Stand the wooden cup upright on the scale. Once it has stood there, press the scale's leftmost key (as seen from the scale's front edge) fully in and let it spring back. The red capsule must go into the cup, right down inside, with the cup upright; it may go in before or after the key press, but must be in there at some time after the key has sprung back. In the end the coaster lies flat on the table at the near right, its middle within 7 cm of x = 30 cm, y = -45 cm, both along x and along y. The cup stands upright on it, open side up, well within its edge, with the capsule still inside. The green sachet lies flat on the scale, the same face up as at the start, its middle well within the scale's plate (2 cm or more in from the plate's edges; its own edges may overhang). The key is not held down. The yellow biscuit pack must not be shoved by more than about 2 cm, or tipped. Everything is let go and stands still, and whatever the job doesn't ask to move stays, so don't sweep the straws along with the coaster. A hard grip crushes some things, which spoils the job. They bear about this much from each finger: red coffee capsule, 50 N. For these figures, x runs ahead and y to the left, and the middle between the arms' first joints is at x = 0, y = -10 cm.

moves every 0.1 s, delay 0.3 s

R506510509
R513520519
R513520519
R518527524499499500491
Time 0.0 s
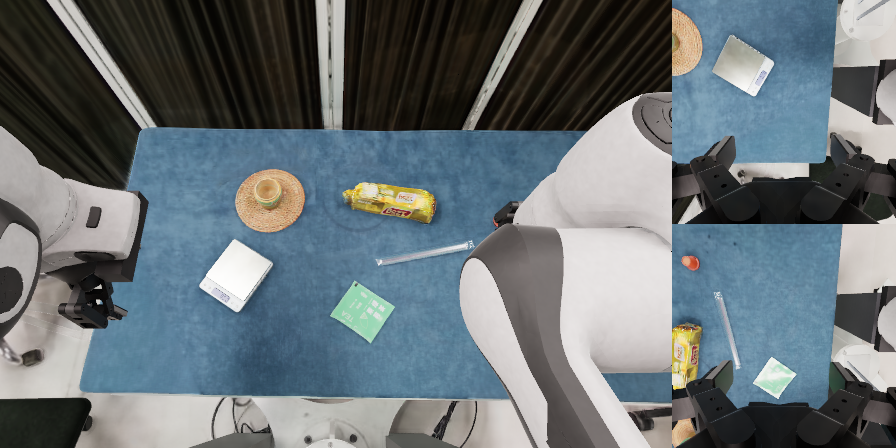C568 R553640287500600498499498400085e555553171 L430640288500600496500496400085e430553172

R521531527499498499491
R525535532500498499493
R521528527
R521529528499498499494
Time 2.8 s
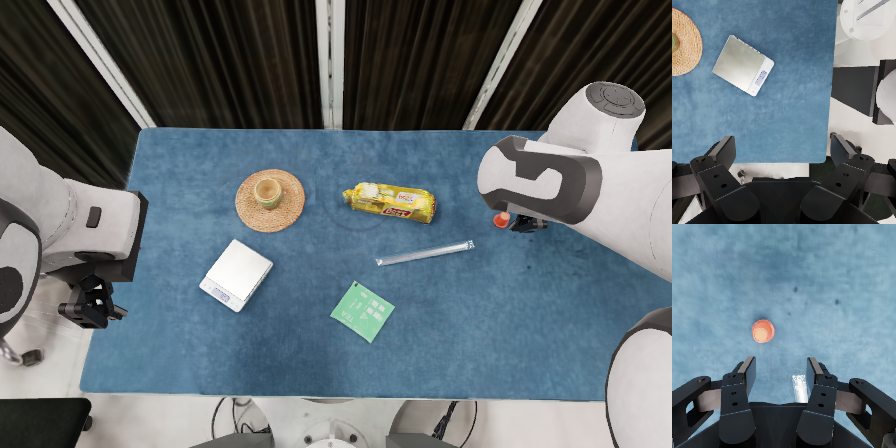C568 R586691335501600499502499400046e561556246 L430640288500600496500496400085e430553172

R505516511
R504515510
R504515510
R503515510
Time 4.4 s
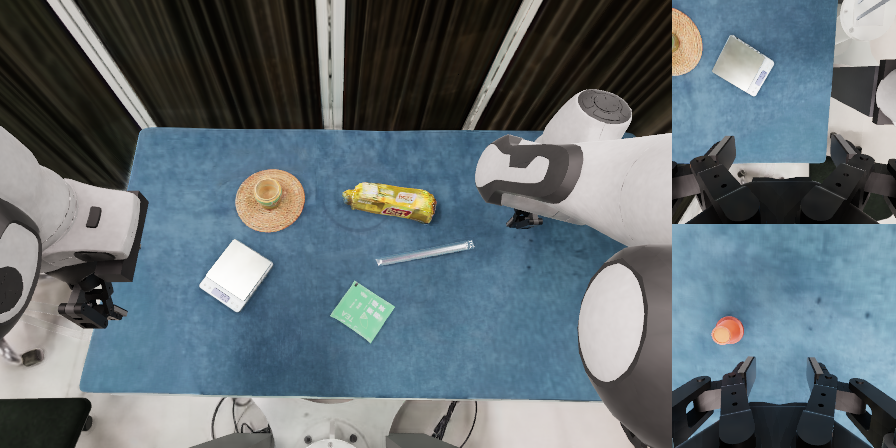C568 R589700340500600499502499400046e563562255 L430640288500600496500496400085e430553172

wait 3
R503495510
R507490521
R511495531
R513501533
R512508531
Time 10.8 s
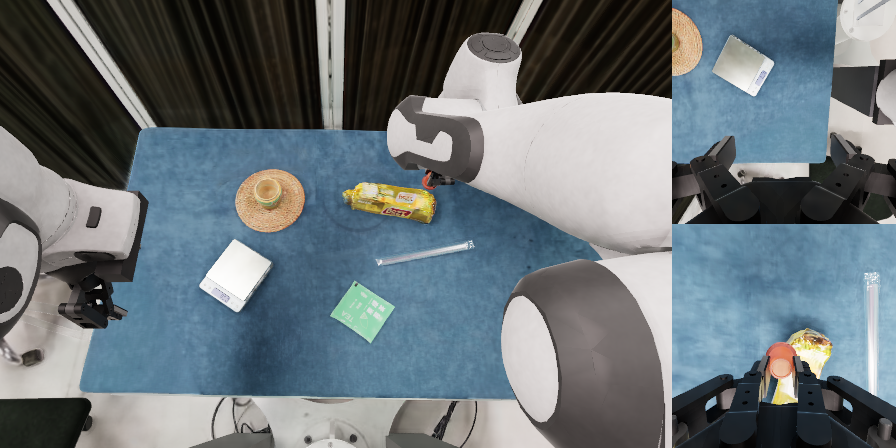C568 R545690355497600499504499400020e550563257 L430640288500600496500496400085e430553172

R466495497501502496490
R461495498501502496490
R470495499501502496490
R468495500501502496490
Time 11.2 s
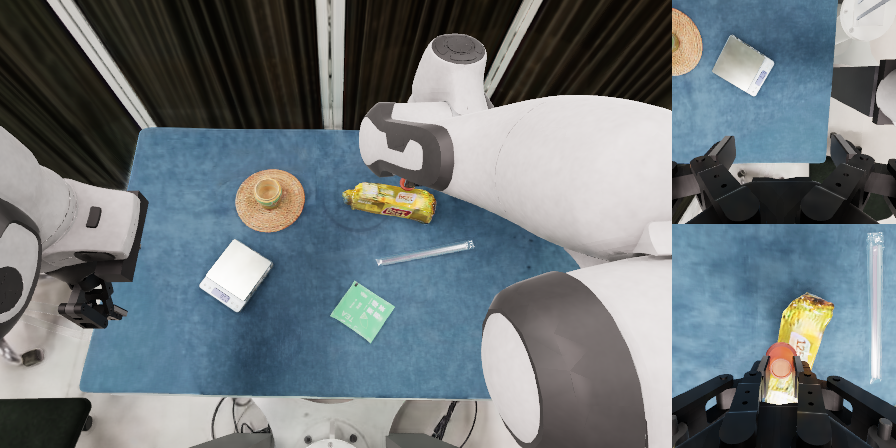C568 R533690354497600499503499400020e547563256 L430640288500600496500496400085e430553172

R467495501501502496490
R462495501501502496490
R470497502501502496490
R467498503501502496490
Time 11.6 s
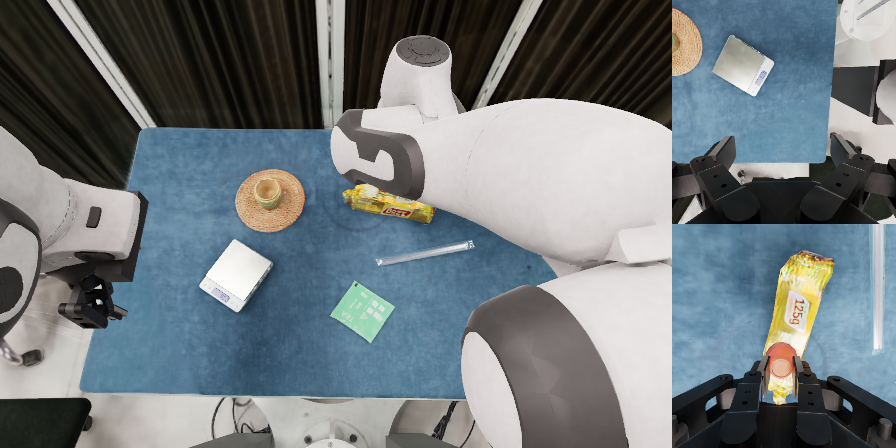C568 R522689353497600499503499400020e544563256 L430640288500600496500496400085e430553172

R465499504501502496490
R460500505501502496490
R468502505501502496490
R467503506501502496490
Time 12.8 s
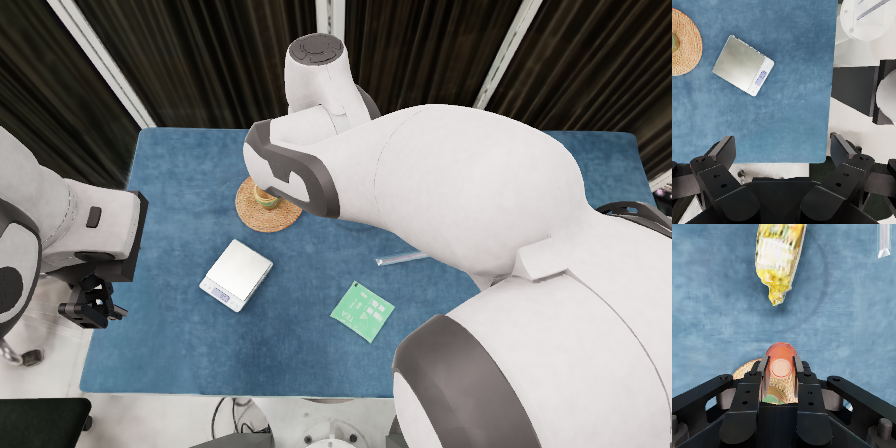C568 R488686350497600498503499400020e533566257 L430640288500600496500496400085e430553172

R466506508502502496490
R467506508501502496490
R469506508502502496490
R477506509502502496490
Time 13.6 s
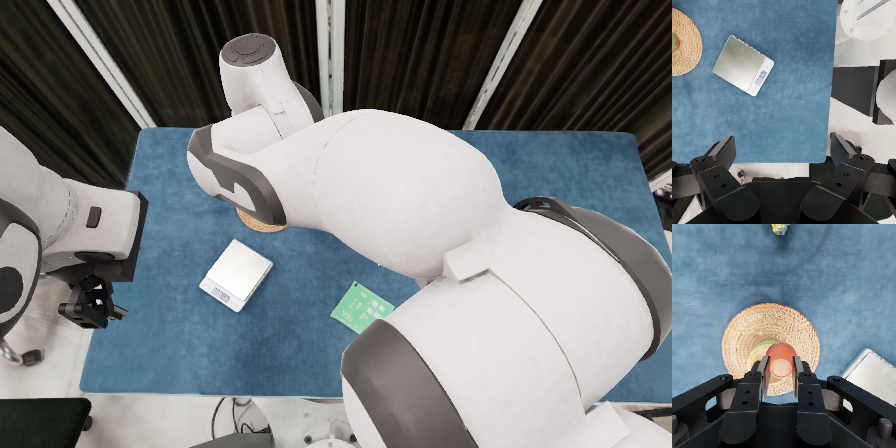C568 R468686350497600498504498400020e526572259 L430640288500600496500496400085e430553172

R490510507502502496490
R490509507502502496490
R490508507502502496490
R491508507502502496490
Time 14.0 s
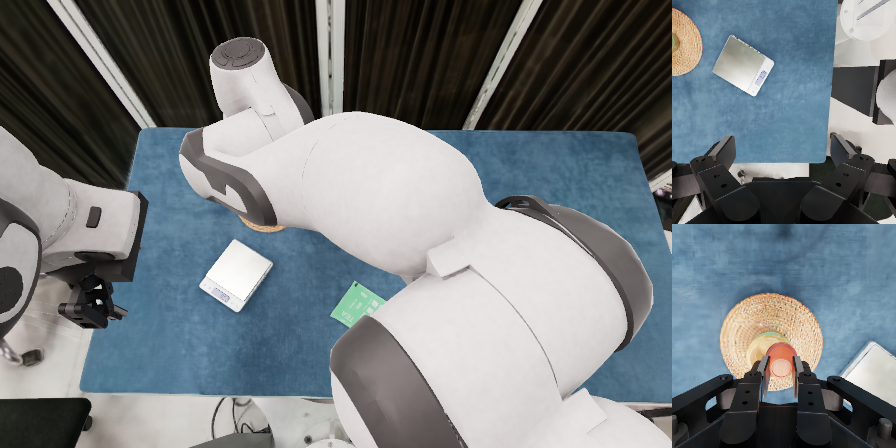C568 R465688350497600498504498400020e524574261 L430640288500600496500496400085e430553172

R494506507502502496490
R496505506502502496490
R498504506503502496490
R499503506503502496490
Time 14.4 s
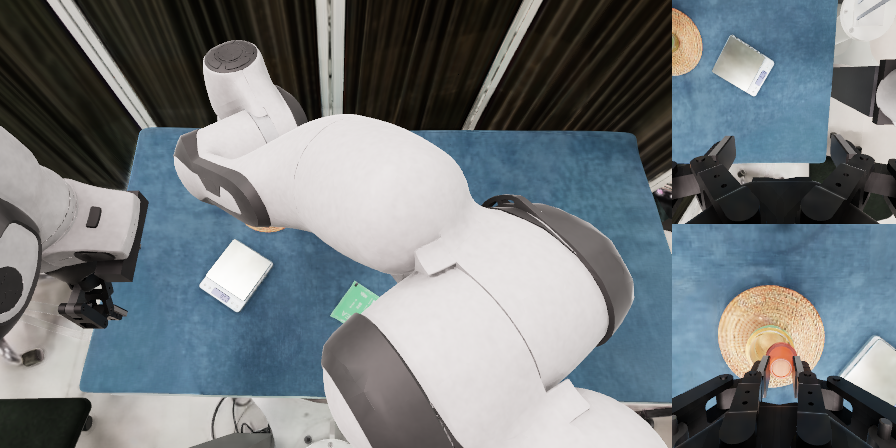C568 R462690350497600498504498400020e523575261 L430640288500600496500496400085e430553172

R499503506503502496490
R499503506503502496490
R498503505502502497490
R499503504
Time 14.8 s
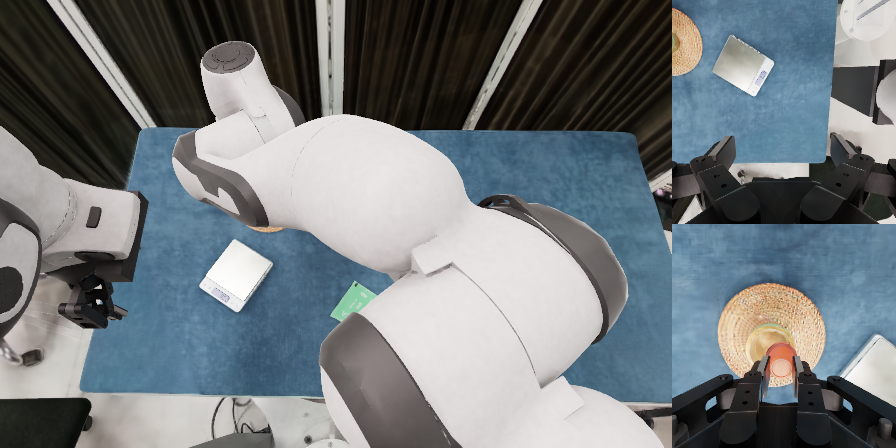C568 R462690351498600498504498400020e522576262 L430640288500600496500496400085e430553172

R500502503
R502501502
R502500501
R502499500
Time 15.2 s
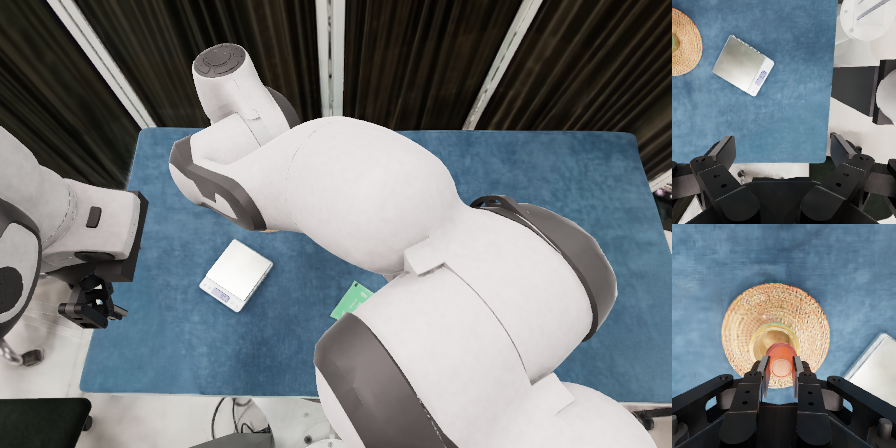C568 R461691352500600500502500400020e521577262 L430640288500600496500496400085e430553172

hold
hold
hold
hold
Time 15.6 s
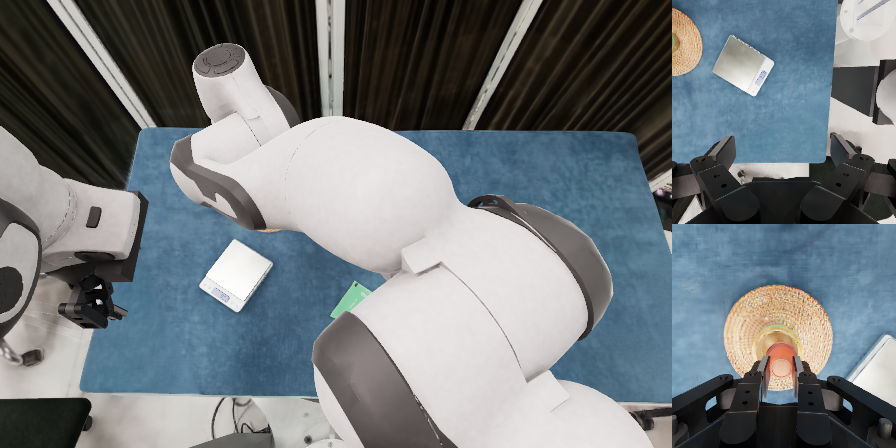C568 R462691352500600500502500400020e521577262 L430640288500600496500496400085e430553172

hold
R500500503
R500500507
R499503508
R498506508
R498510506
R498512504
R499513503
R499513502
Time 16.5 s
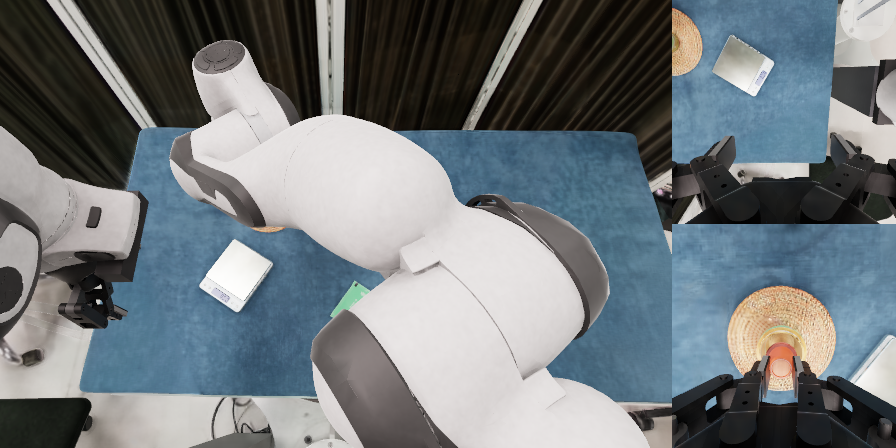C568 R462691354501600500501500400020e521578263 L430640288500600496500496400085e430553172

R499512502
R499512503
R498509504
R498506504
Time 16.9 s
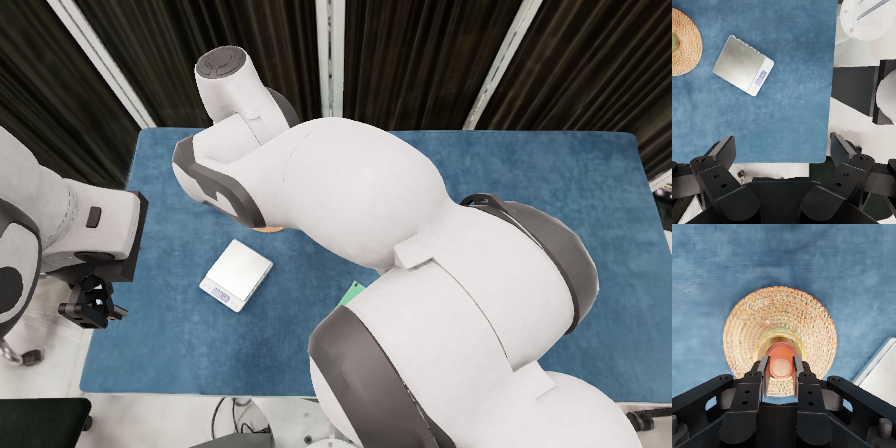C568 R462695353501600499501499400020e520580264 L430640288500600496500496400085e430553172

R497504505
R497503506502499502490
R497503506502499502490
R497503505502499502490
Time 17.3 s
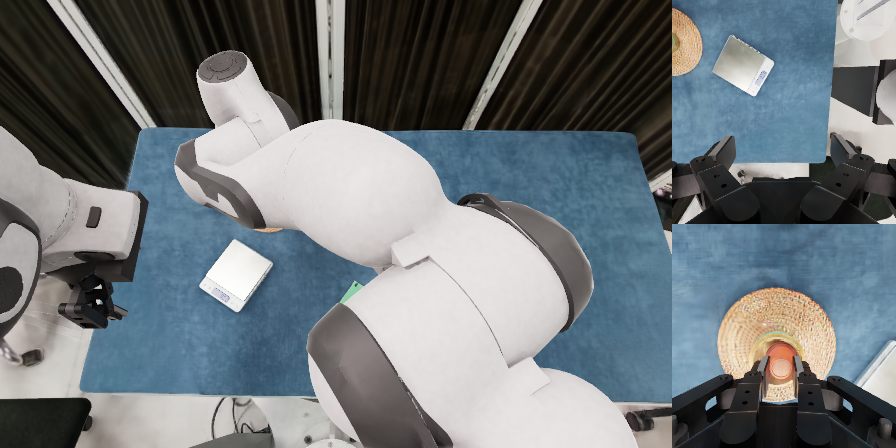C568 R462696352502600498501498400020e520580264 L430640288500600496500496400085e430553172

R497503505
R499502503
R499501502
hold
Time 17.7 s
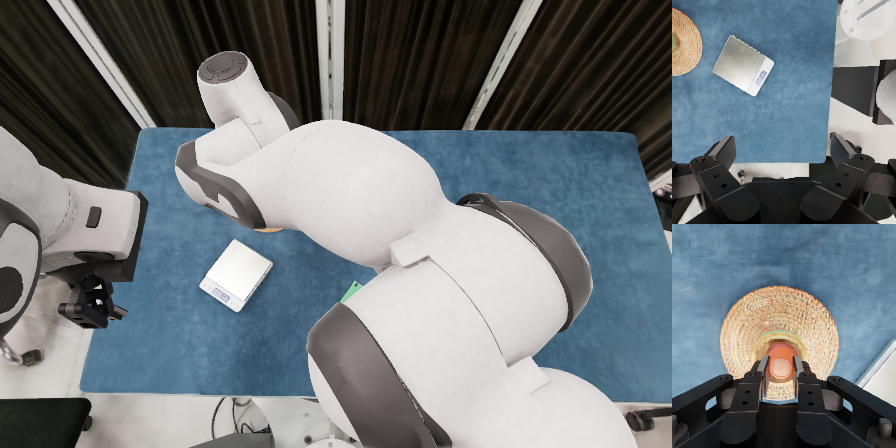C568 R462696353501600499501499400020e520581264 L430640288500600496500496400085e430553172

hold
hold
R501500500500500500540
R501500499500500500540
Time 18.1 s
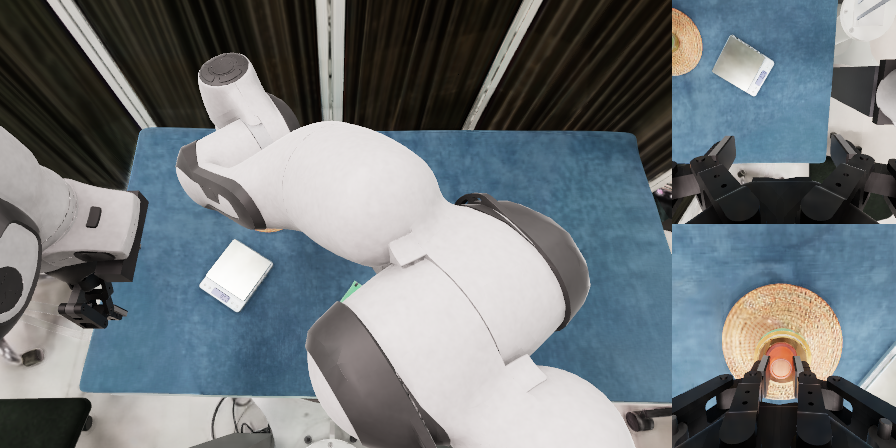C568 R462697354500600500502500400020e520581265 L430640288500600496500496400085e430553172

R500500499500500500540
R500500499500500500540
R500500499500500500540
R500500499500500500539
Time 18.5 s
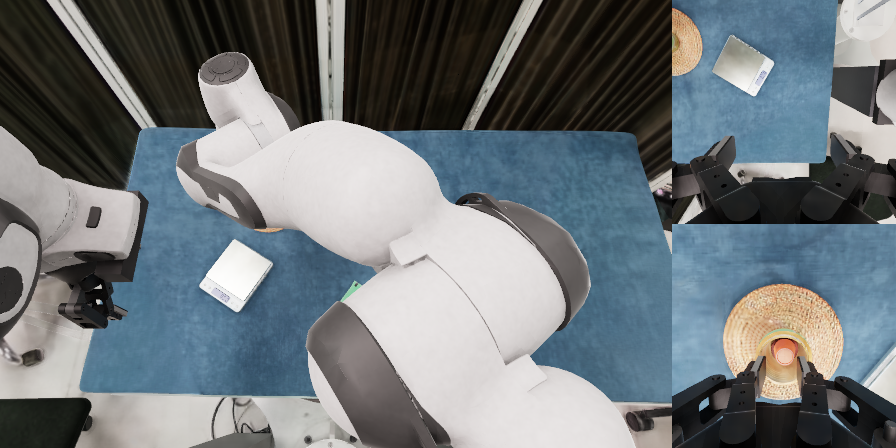C568 R462697354500600500502500400037e520581265 L430640288500600496500496400085e430553172

R500500499500500500530
R500500499500500500522
R500500499500500500513
R500500499500500500505
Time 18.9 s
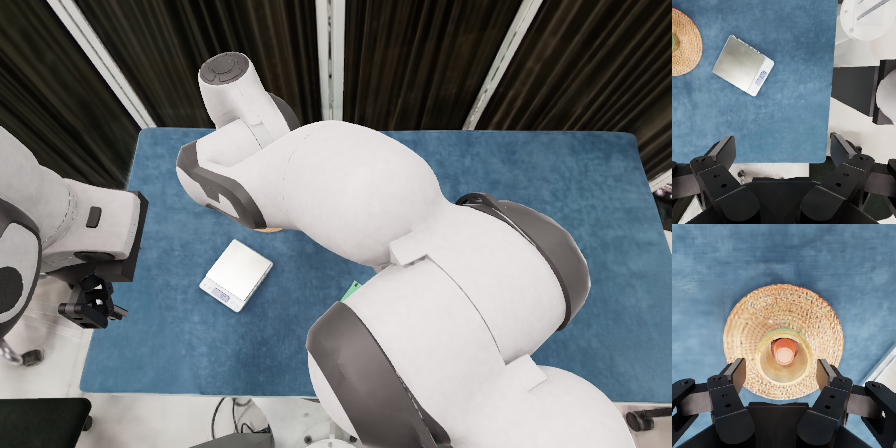C568 R462697354500600500502500400072e520581265 L430640288500600496500496400085e430553172

hold
hold
hold
hold
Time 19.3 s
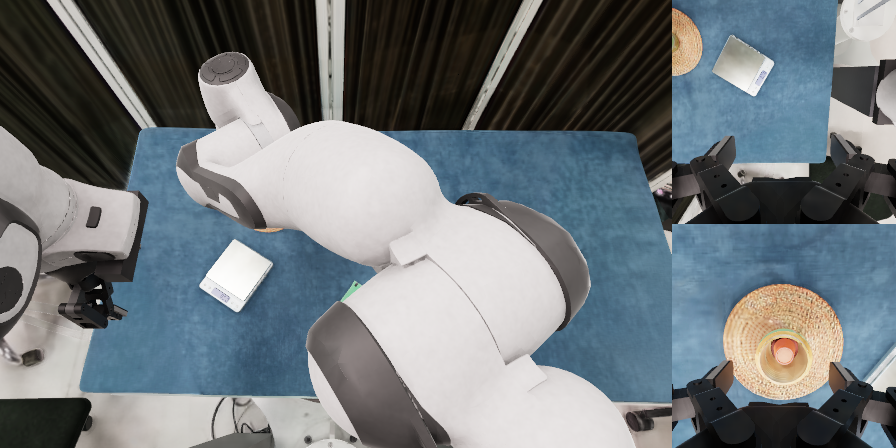C568 R462697354500600500502500400084e520581265 L430640288500600496500496400085e430553172

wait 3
R501506499
R501511499
R501515499
R501515499
R501514500
R501512500
R501510501
R501509501
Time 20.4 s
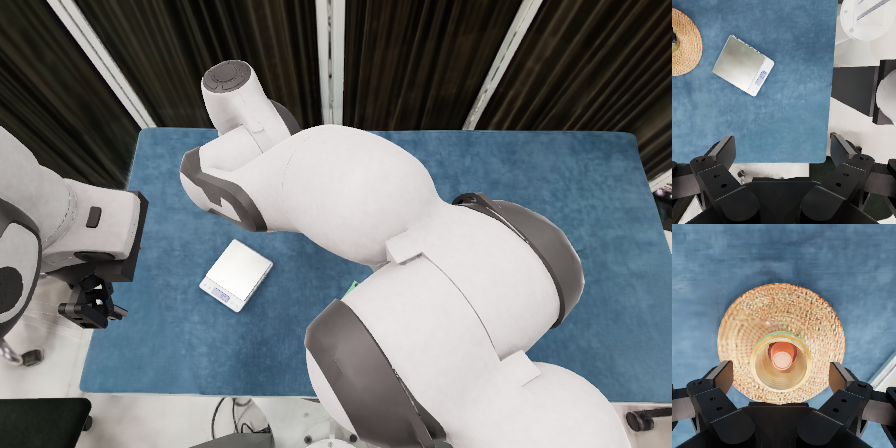C568 R462701353500600500502500400084e519583265 L430640288500600496500496400085e430553172

R501507501
R501504501
R501502501
R501501501
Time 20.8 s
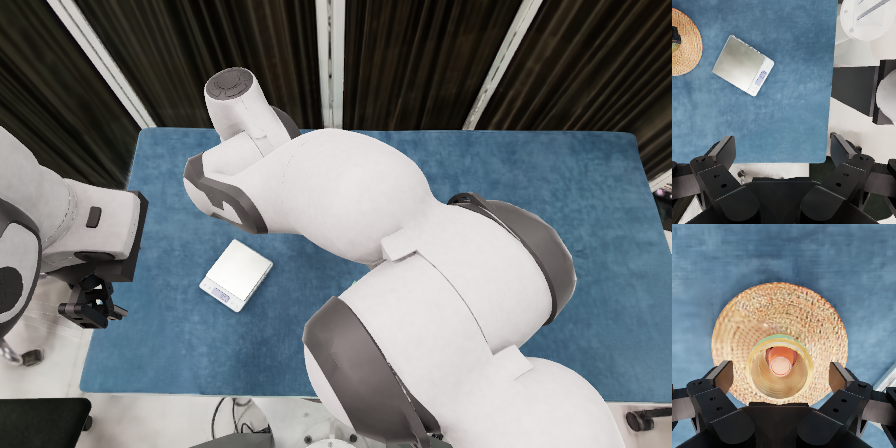C568 R462704353500600500502500400084e519584266 L430640288500600496500496400085e430553172

hold
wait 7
R500500501500500500460
R500500501500500500460
R500500501500500500460
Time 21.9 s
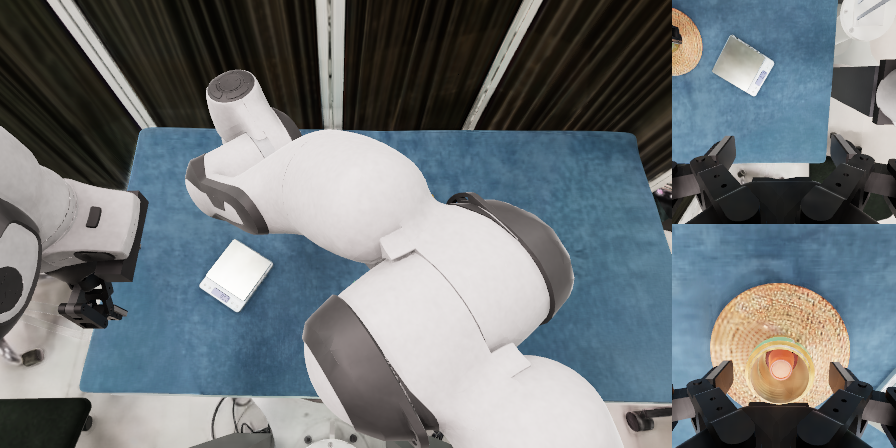C568 R462705353500600500502500400084e519584266 L430640288500600496500496400085e430553172

R500500501500500500468
R500500501500500500477
R500500500500500500486
R500500500500500500486
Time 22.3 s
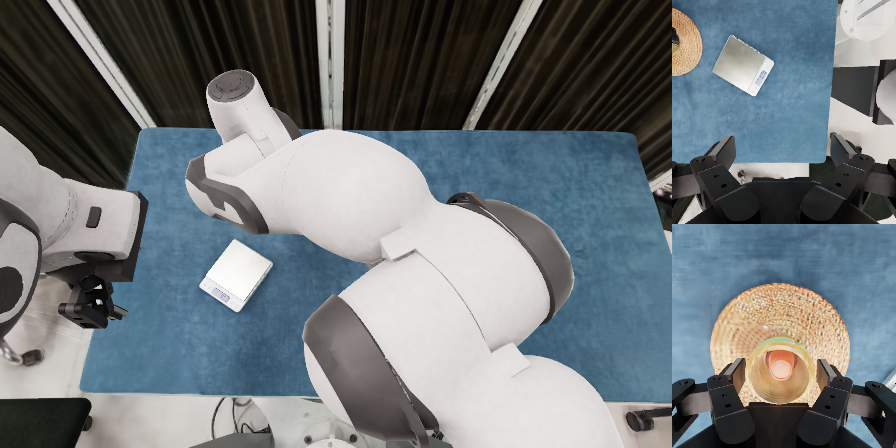C568 R462705353500600500502500400054e519584266 L430640288500600496500496400085e430553172

R500500500500500500486
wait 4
R498491492 L489500499
R495482483 L478500499
R493479473500506500490 L464500498501500500500
R492477464500512500490 L453500497
R494480465500513500490 L459500497
R494482460500516500490 L458500497502501501500
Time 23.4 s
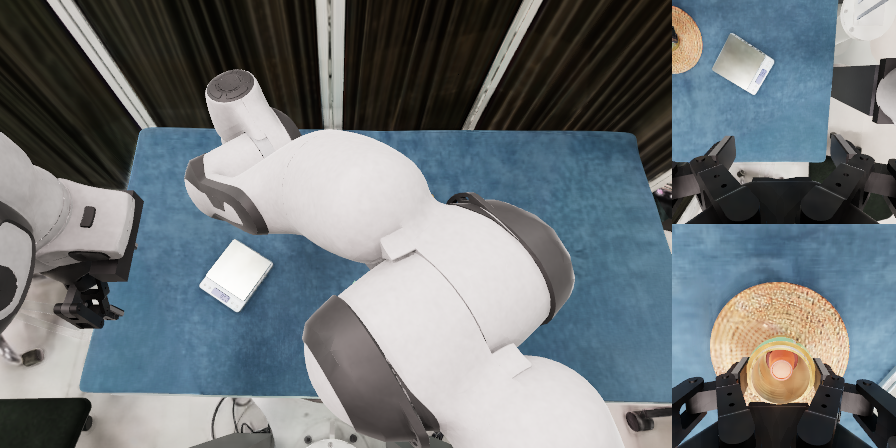C568 R461703352500600500502500400054e519583265 L426640288501600496501496400085e430553172

R495484456500519500490 L457500497502501501500
R497486458499518500490 L461499498503502501500
R496485453499519500490 L460499499503501501500
R495484450499521501490 L459499500503501501500
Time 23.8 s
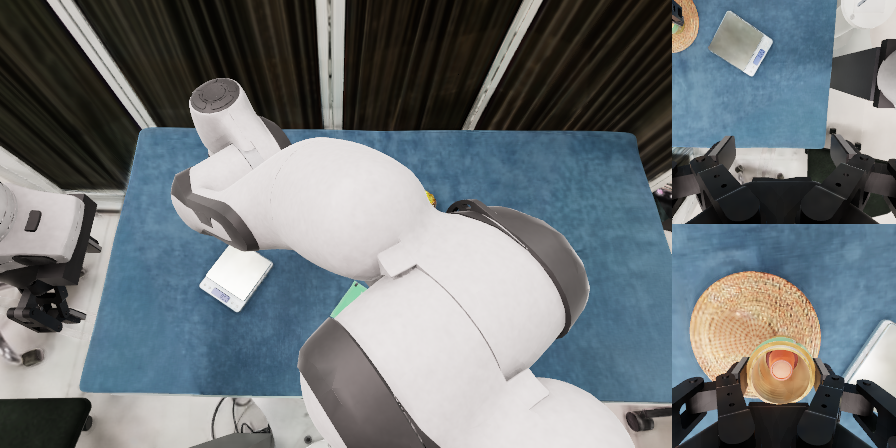C568 R457700344500600500488500401054e518578261 L413640286501600496501496400085e431553172

R496485454500520501490 L463499500502501502500
R496485452500522501490 L465499501
R497486452499524501490 L467500502502502501500
R499488461499519501490 L475500503
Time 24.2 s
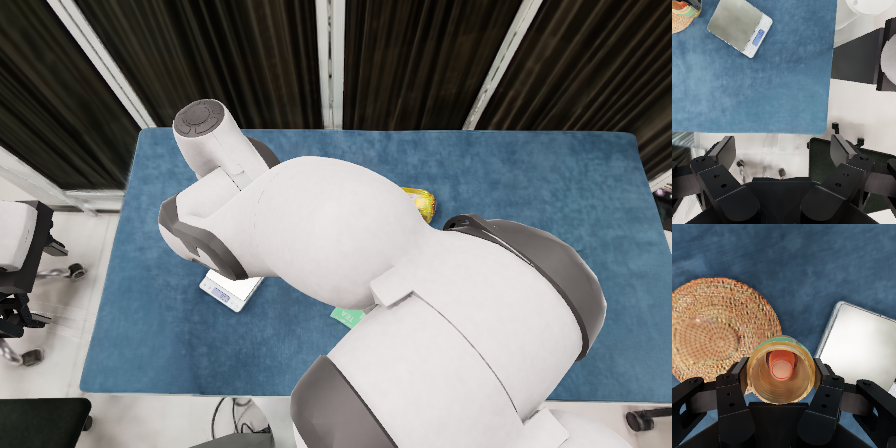C568 R454698332501600500471501404054e517573255 L402640285501600498502498400085e431553172

R499490464499515501490 L482501503
R500492467499512501490 L489501503
R500493469499510502490 L492501504
R500493475499508502490 L493501504
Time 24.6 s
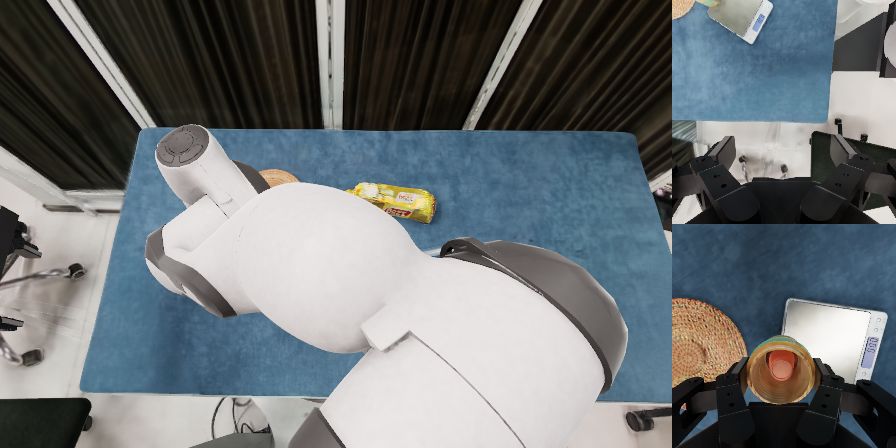C568 R452697322502600500455501411054e517568249 L396640284502600500501500400085e431553172

R501497481499506502490 L494501503
R502500486500505501490 L496501502
R503503488500504501490 L497500501
R502504489499504501490
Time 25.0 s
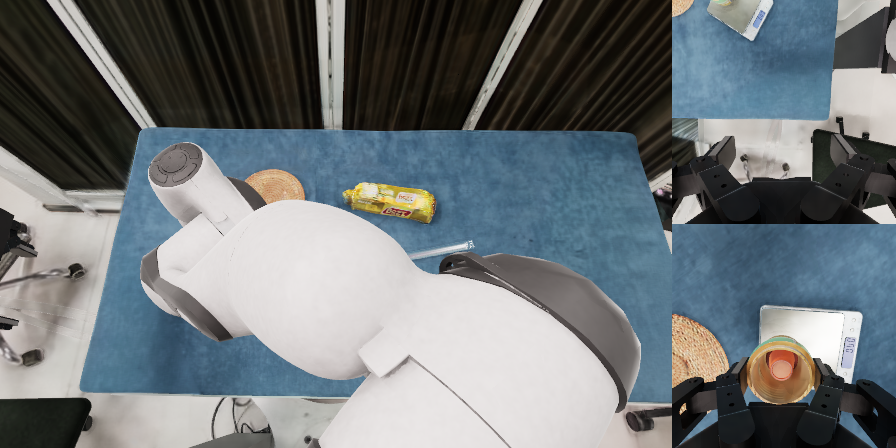C568 R451697316501600500450501413054e517567247 L395640285501600500500500400085e431553173

R502503490499503501490
R501504493499503501490
R500505494499503501490
R499506494499503501490
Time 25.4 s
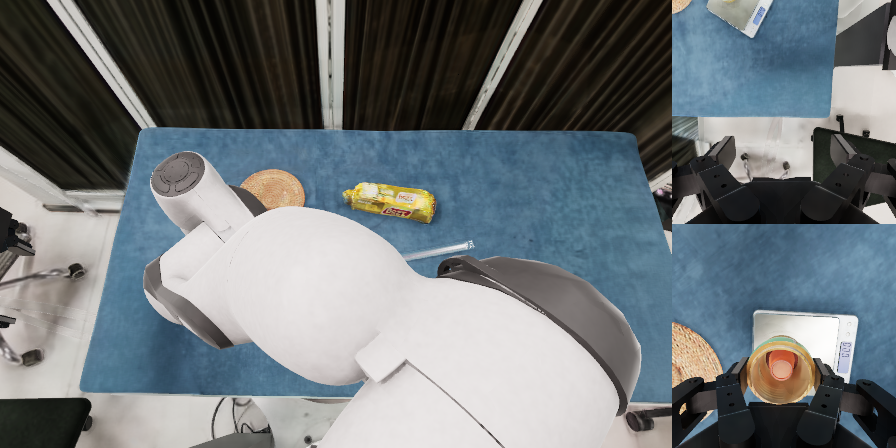C568 R452699315501600500450501414054e516567246 L394640286500600500500500400085e430552174

R499505495499503501490
R499503495499503501490
R498501495499503501490
R498500496500503501490
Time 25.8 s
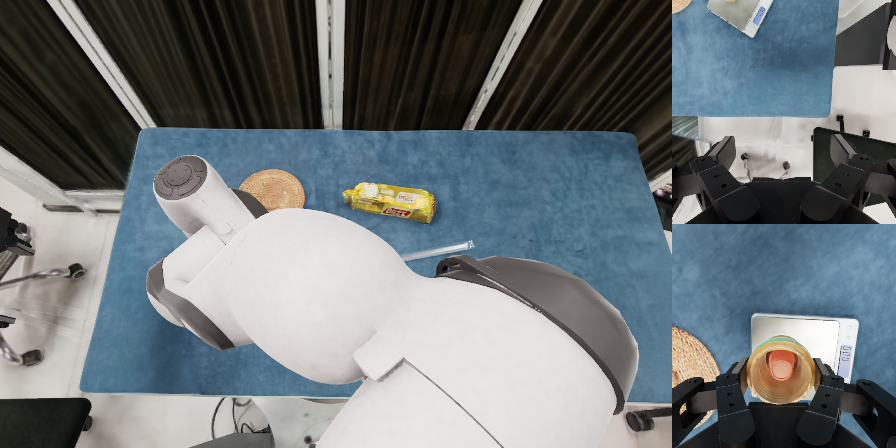C568 R452701314501600500450501414054e516567247 L394640286500600500500500400085e430552174

R498500496500503501490
R498500495499503501490
R499500495
R500499497
